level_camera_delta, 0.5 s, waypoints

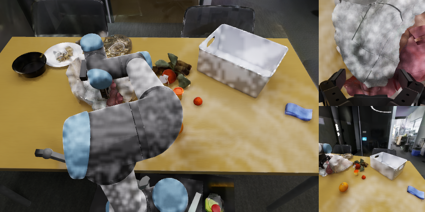R -243 742 687, -1 99 14, -7 -14 99, 85. Camera 852, 0 78 62, 100 1 0

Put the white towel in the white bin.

R497508499499500500499
